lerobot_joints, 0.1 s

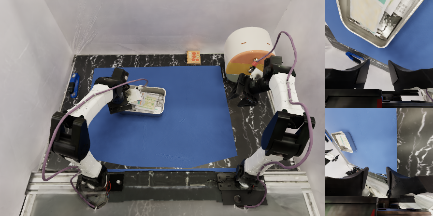R joints -14 94 82 -65 -30 7, 319 -294 161, 31 43 -85, -21 -84 -50, 60. L joints -16 94 71 -51 -10 57, 339 266 103, 32 10 -94, -90 -29 -33, 59. Camera -174 15 944, 50 2 -86, 0 -100 -2
{"right_j1.pos": -13.8, "right_j2.pos": 94.1, "right_j3.pos": 81.9, "right_j4.pos": -64.7, "right_j5.pos": -29.7, "right_j6.pos": 7.3, "right_grip.pos": 65, "left_j1.pos": -16.4, "left_j2.pos": 94.1, "left_j3.pos": 70.9, "left_j4.pos": -51.1, "left_j5.pos": -10.2, "left_j6.pos": 57.0, "left_grip.pos": 64}

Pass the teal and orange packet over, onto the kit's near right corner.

{"right_j1.pos": -13.8, "right_j2.pos": 94.1, "right_j3.pos": 81.9, "right_j4.pos": -64.7, "right_j5.pos": -29.7, "right_j6.pos": 7.3, "right_grip.pos": 65, "left_j1.pos": -24.1, "left_j2.pos": 85.2, "left_j3.pos": 64.2, "left_j4.pos": -40.2, "left_j5.pos": -9.0, "left_j6.pos": 74.0, "left_grip.pos": 65}
